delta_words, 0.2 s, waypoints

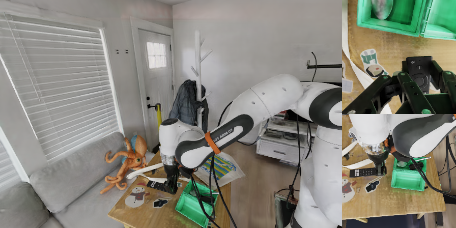R -22 554 488, -2 100 -1, -39 -2 -92, 36. Camera 615, -2 35 94, 100 6 0

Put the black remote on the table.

R left 2 down 22 away 5 tipaway 2 ccw 2 tipleft 1 close 36
